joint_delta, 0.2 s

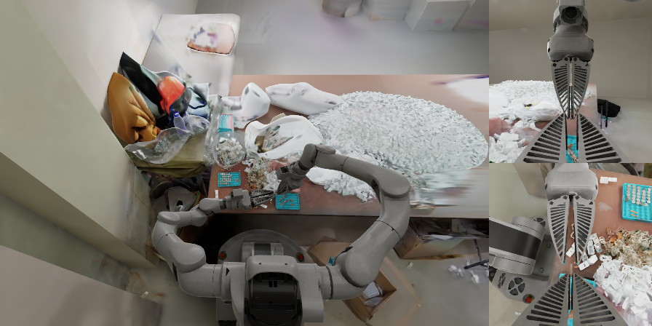R joints 32 -48 -116 -99 41 -24 57, 486 -84 130, -8 37 -93, 98 22 0, 3. L joints 13 45 118 -71 -78 -55 -39, 477 -44 128, 21 -98 0, -98 -21 0, 16. Camera -131 50 1296, 57 3 -82, 2 -100 -3

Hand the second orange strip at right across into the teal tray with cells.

R500500500500500500500499 L496494501501505507510501
